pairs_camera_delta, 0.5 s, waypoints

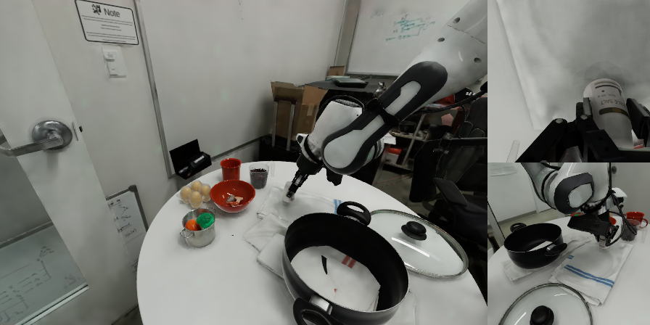R 168 103 724, -27 76 59, -51 40 -76, 37. Camera 480, 1 -89 -46

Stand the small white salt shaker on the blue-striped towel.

position x=+24 y=+16 z=+14 rotation rx=-0.3 ry=-1.6 rz=+0.2 grip=-37
